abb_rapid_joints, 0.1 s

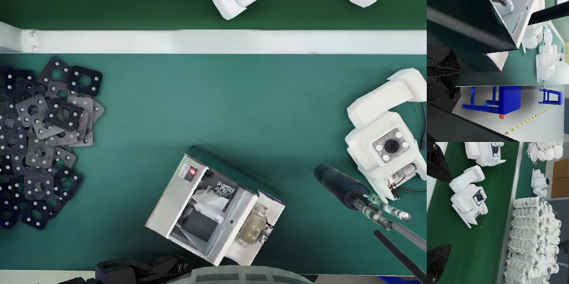R joints 19 -7 -28 -153 19 71 60, 374 -339 230, 78 21 -59, 26 -97 -1, 92. L joints 67 42 -7 -122 -17 -19 -34, -7 72 56, 6 -84 -53, -100 -7 0, 0. Camera 276 19 809, -9 3 -100, 0 -100 -3
T_ROB_R: MoveAbsJ [18.9,-7.1,-27.6,-153.2,18.7,71.4,60.2], vmax, fine, tool0;
T_ROB_R: g_MoveTo 92.4;
T_ROB_L: MoveAbsJ [67.3,42.5,-6.5,-121.9,-16.9,-18.8,-34.3], vmax, fine, tool0;
T_ROB_L: g_MoveTo 0.0;

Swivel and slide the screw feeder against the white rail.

T_ROB_L: MoveAbsJ [67.0,41.8,-7.1,-121.6,-17.7,-18.2,-33.9], vmax, fine, tool0;
